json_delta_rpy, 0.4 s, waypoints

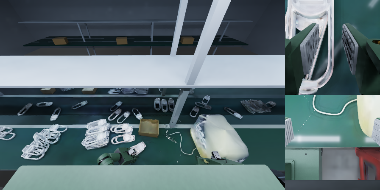R 279 -370 203, 42 0 -91, -1 -100 0, 85. L 343 55 49, 30 -40 -87, -80 -60 0, 28. Base. Camera 110 0 888, 73 0 -68, 0 -100 -1

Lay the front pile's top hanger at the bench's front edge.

{"right": {"position": {"x": 0.1, "y": -0.1, "z": 0.0}, "rotation": {"roll": -0.1, "pitch": -0.1, "yaw": 0.0}}, "left": {"position": {"x": 1.9, "y": -2.6, "z": -8.0}, "rotation": {"roll": -0.5, "pitch": 0.0, "yaw": 0.0}, "grip": 0.35}}
